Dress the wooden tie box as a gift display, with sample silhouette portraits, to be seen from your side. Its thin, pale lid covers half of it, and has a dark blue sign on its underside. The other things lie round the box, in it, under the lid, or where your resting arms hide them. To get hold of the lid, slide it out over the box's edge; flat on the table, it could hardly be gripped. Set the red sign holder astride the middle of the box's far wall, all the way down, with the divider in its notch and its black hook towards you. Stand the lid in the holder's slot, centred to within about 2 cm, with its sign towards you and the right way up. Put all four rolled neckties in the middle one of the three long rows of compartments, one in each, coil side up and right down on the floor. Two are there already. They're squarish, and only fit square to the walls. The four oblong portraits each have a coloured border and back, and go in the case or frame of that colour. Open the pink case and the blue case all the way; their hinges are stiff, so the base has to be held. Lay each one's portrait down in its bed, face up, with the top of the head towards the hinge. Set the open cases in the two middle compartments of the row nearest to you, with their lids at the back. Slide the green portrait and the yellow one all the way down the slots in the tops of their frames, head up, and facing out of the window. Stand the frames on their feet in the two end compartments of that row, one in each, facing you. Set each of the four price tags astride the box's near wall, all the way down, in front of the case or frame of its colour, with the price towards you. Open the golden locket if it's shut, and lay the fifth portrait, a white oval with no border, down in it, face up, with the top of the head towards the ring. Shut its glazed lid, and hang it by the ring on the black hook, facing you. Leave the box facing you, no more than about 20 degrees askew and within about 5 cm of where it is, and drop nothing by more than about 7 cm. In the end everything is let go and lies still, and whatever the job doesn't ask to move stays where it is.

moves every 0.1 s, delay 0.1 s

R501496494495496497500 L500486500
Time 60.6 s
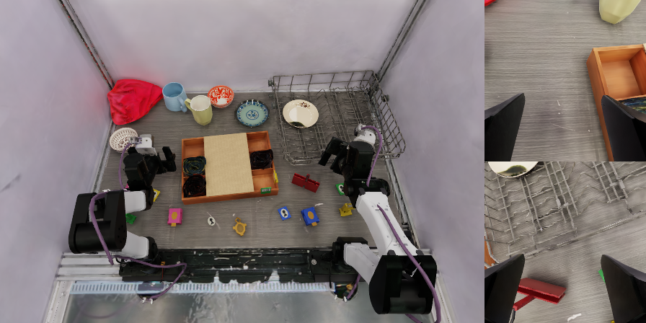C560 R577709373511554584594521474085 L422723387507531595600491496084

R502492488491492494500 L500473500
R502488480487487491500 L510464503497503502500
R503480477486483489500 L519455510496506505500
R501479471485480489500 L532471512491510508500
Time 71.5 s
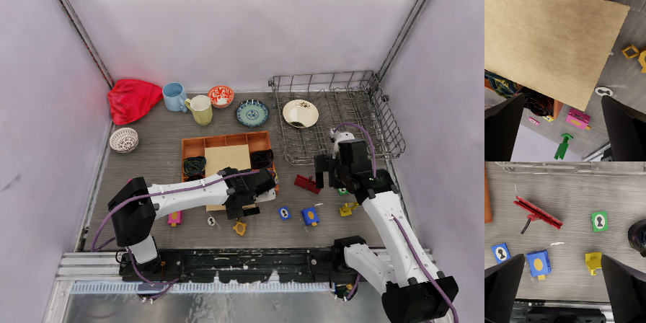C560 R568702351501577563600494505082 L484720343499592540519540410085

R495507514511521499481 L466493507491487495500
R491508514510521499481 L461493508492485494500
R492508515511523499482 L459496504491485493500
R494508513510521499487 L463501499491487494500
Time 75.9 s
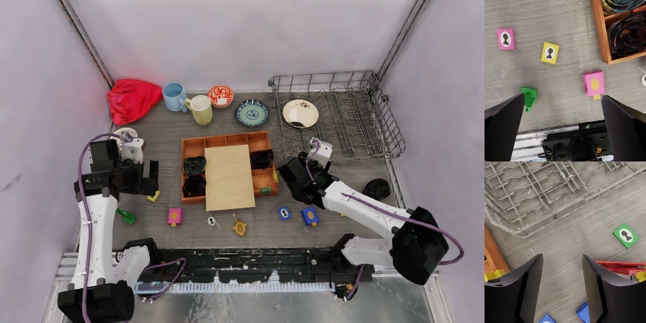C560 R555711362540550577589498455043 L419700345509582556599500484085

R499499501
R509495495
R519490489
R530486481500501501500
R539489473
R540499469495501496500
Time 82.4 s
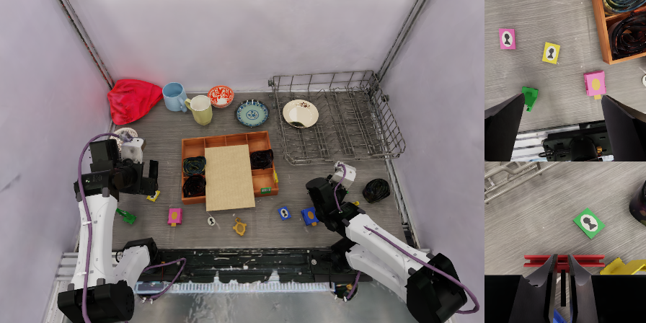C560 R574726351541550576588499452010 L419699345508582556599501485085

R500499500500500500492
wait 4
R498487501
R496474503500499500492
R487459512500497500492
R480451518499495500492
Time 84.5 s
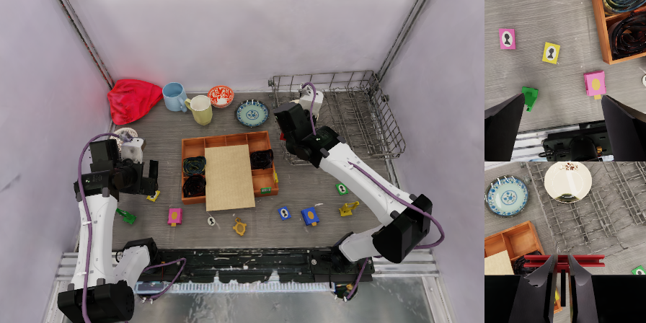C560 R540676383523549584596502472010 L419699345508582556599501485085

R464495520497492498492
R462497521497491498492
R461502521498491499492
R460505521498491499492
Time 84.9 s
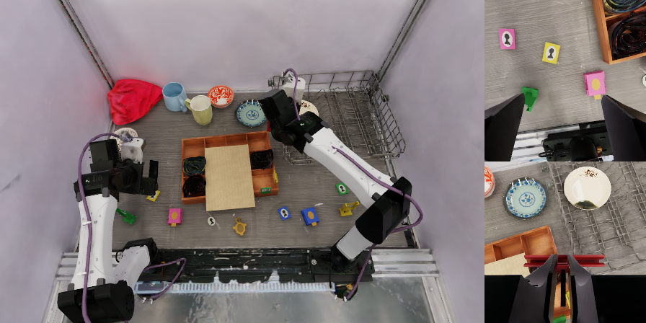C560 R529674391518550585598501479010 L419699345508582556599501485085

R459507521498491499492
R458509522500492500492
R457512522500492501492
R458514521501492501492
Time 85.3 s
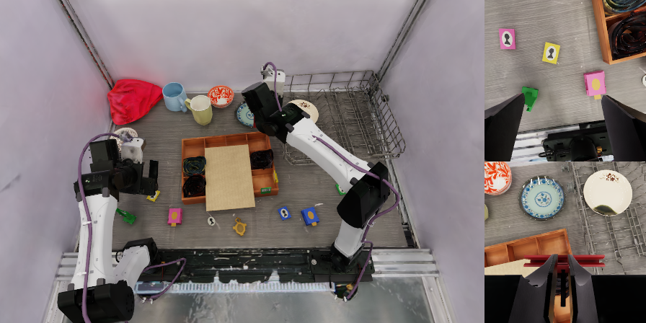C560 R517677398513552585599498486010 L419699345508582556599501485085

R457515521502492502492
R457516521502492503492
R457516520503492503492
R456516520503492503492
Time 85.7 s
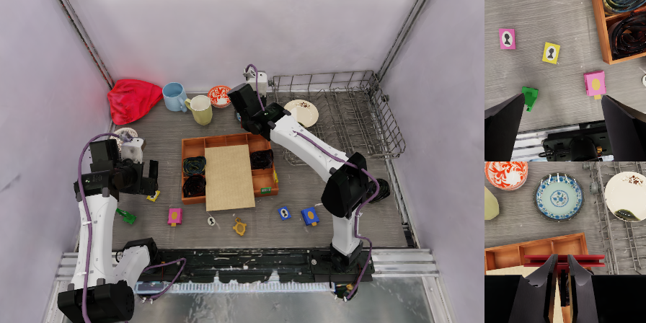C560 R506684404507553584600497493010 L419699345508582556599501485085

R456518519503492503492
R456518518503492503492
R457520517503492503492
R457521516503492503492
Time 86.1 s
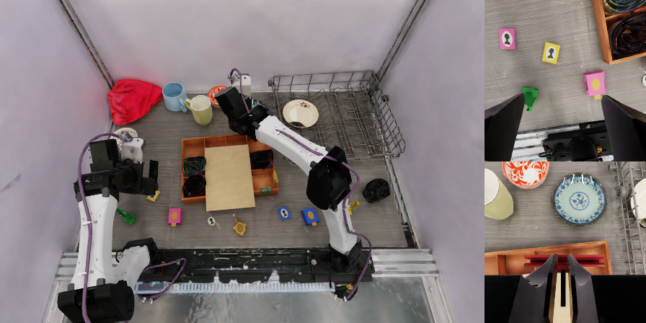C560 R496691409503553585600497499010 L419699345508582556599501485085

R459520514503492504492
R470510510503494504492
R475508508503495504492
R478505507503496504492
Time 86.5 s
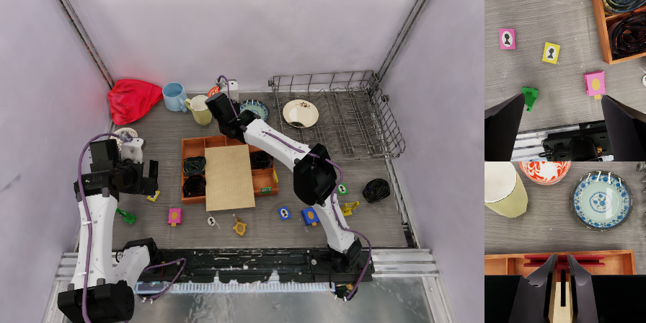C560 R486701413497553585600496506010 L419699345508582556599501485085

R477505508504496504492
R478508506503496503492
R483509503502497503492
R487507502502497503492
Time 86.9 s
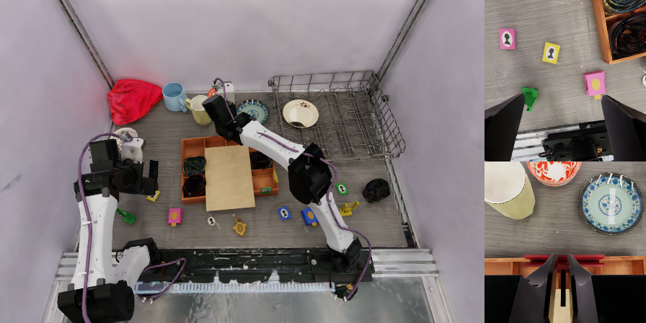C560 R482704415495552585600497507010 L419699345508582556599501485085

R490504502503498503492
R491505502502498503492
R493511500
R494516498
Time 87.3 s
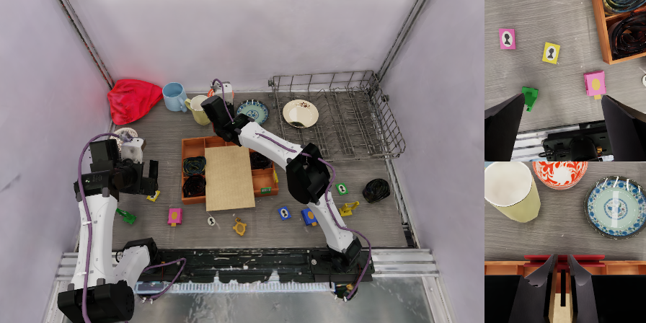C560 R480705416493550586600499509010 L419699345508582556599501485085

R495518498
R496516497
R496513497
R496512497
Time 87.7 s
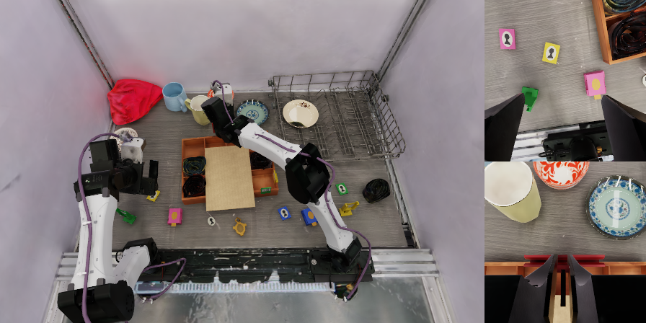C560 R480706416493550586600499509010 L419699345508582556599501485085

R496510497
R496510497
R497510497
R497506498
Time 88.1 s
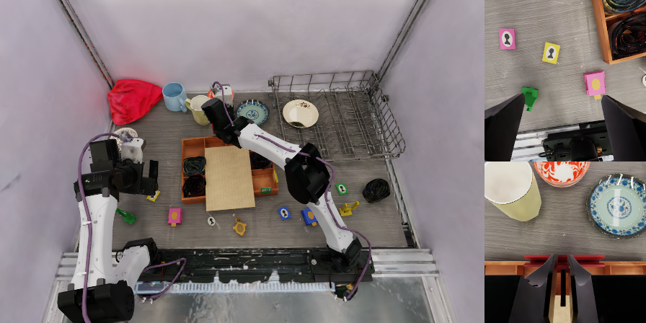C560 R479708416492550586600499509010 L419699345508582556599501485085

R498503499
hold
hold
hold
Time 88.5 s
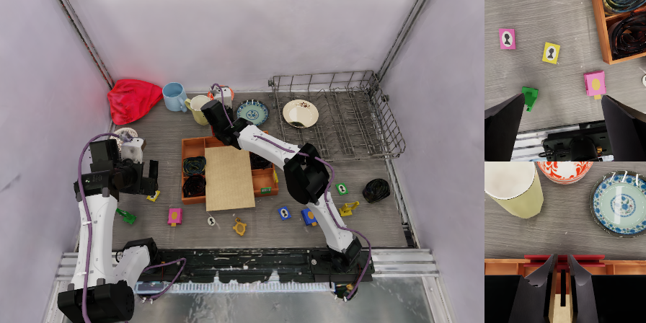C560 R479709415491550586599500510010 L419699345508582556599501485085

hold
R502503500500501500492
R503505500500502499492
R503506500
R502505501
R502504501
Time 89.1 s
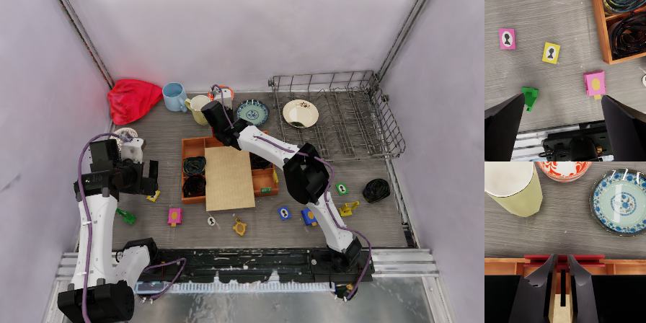C560 R479710415492551586599499510010 L419699345508582556599501485085

R502502501
R502501501
R502500501
R502500501
